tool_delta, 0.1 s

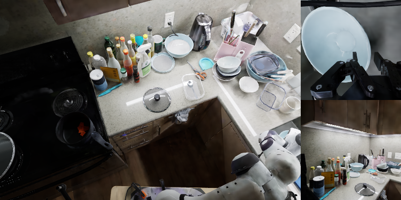R 846 1126 236, 37 92 9, -90 38 -22, 37. Camera 1211, 0 89 46, 100 0 0

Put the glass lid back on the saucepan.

R501495405498501500499
